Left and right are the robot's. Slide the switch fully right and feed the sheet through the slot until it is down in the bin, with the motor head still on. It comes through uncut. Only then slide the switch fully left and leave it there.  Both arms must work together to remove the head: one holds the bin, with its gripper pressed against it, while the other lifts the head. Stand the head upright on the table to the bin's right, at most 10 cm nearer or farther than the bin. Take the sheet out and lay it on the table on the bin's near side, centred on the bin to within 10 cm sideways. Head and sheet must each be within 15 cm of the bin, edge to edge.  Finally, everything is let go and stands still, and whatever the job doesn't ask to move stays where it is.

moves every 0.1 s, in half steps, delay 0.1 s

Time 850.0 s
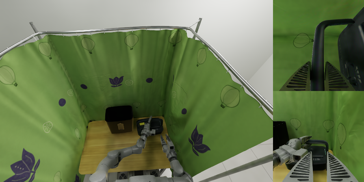C546 R563783371490536593599499511040e600740212 L541809437536520591503597477042e453744320

L482542531466498500495
L484540523472498500505
L485530513482498501500
L485528509484498501500
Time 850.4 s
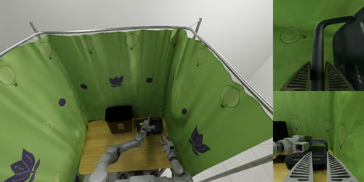C546 R563783371490536593599499511040e600740212 L540814441536535586504592462042e452739325

L485530509484498499500
L485530509484498499500
L486530505486498501500
L486528505486498501500
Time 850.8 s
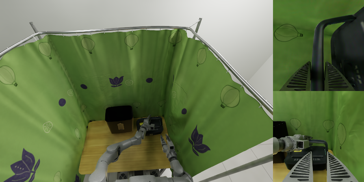C546 R563783371490536593599499511040e600740212 L540816443537541584504589455041e452736326

L486528503486498501500
L488528503486498501500
L488526503488498501500
L488522499492498501500
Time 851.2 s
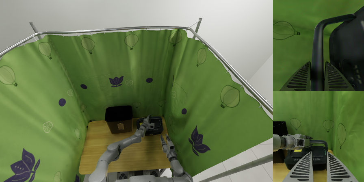C546 R563783371490536593599499511040e600740212 L540819444537546581504586449041e453735327

L488518497
L488518497
L488518497
L488516497
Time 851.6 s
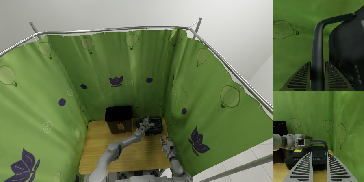C546 R563783371490536593599499511040e600740212 L540819444537546581504586449041e454734327

L488516497
L488516497
L488516497
L488516497
L488514497496498500514
L488514497496498500514
L490512497496498500509
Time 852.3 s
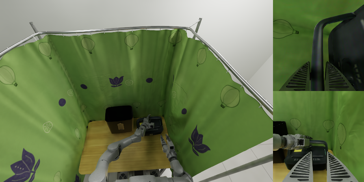C546 R563783371490536593599499511040e600740212 L538820444536547580505585448052e454734327

L496506498
L498504498
hold
L490486477
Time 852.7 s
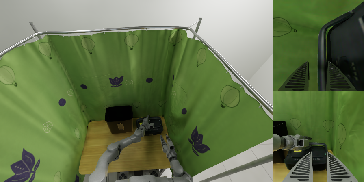C546 R563783371490536593599499511040e600740212 L538821444536548580505585447053e451735327

L479470452
L468466442
L475480460
L467466452498502504500
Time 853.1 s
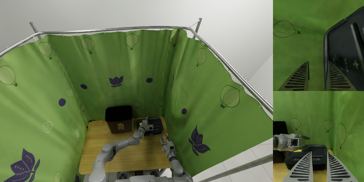C546 R563783371490536593599499511040e600740212 L534815435536548580506584447053e439735326

L461444431
L448416438492502505500
L443410448483502509500
L443396460481500509500
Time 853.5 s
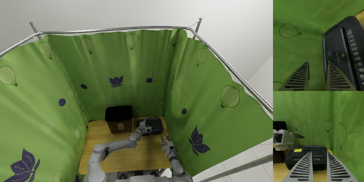C546 R563783371490536593599499511040e600740212 L526803421536557574501579439053e426729326

L444392462481500509500e443420510
L446392462481500507500e449416509
L444396462481500507500
L436406468478490504500
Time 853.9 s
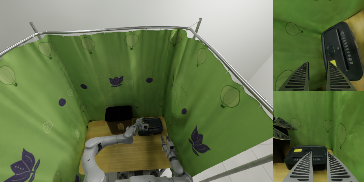C546 R563783371490536593599499511040e600740212 L516784411533570564497568427053e416713328

L430412475478480500500
L433438479478472497500
L435458486480468495500
L460468505494478500500
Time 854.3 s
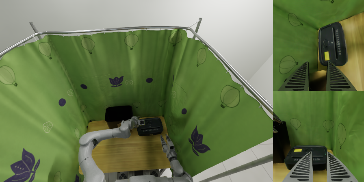C546 R563783371490536593599499511040e600740212 L504774405526580554510554416053e411698328

L451464509494470498500e508378503
L437460512490462495500e508388497
L431464511486454493500e508408495
L431464515487452491500e508430495
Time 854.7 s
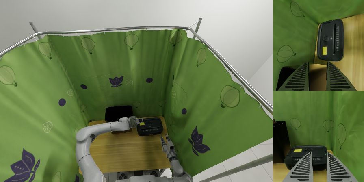C546 R563783371490536593599499511040e600740212 L495772403517584551528545415053e412682329

L435470514485452491500e508452497
L441478516487454491500
L445486516488458493500
L449494511488464493500e507456492
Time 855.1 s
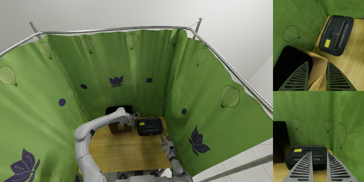C546 R563783371490536593599499511040e600740212 L485770403508589545553534422053e413675328

L451492513490464493500e509446491
L455476519493462491500
L453480517491462491500
L451488513488464493500
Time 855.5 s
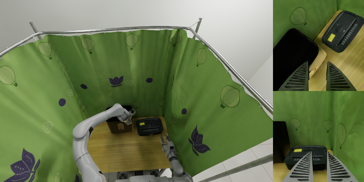C546 R563783371490536593599499511040e600740212 L474770403502594535575522437053e415667327

L451492513490464493500e515454491
L453492511490464493500e519450489
L459476517491464491500
L457482515491464491500
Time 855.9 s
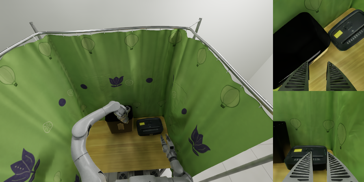C546 R563783371490536593599499511040e600740212 L466770402500596526588513454053e418661326

L469492512496478498500
L473494510496480498500e522470496
L472496504492478495500e528466498
L475482516496478496500
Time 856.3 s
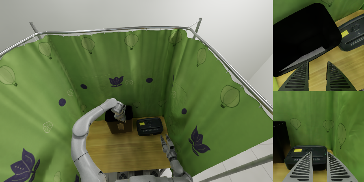C546 R563783371490536593599499511040e600740212 L459771402499598520595507469053e420658326

L487488511498488498500
L485496507498490500500
L484498501496488498500e518484499
L480498503496490500500e522480498
